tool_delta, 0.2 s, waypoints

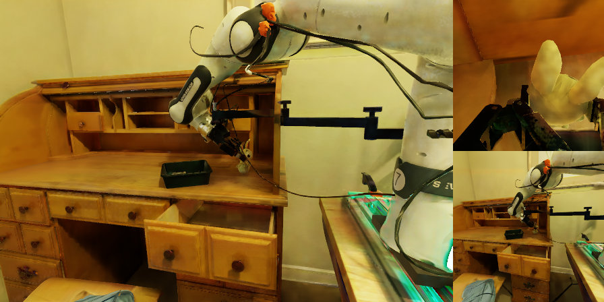R 72 196 845, 75 60 -29, -38 1 -93, 53. Camera 266, 0 20 98, 100 3 0

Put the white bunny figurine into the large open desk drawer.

R498501455504488506460
